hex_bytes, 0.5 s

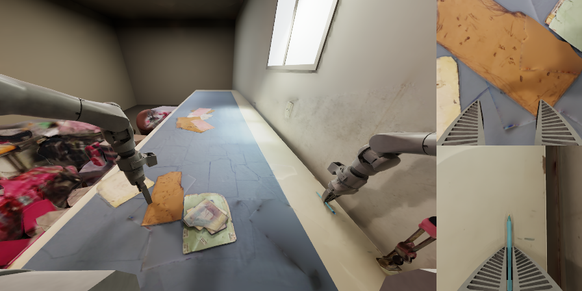R 561 596 467, -1 98 21, 100 0 3, 6. L -351 530 441, 1 100 0, 73 0 -69, 94. Base. Camera 611, 0 50 87, 100 0 0

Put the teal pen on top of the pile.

7EF8068157F47F67FCFFF80080080080080080033E800800800
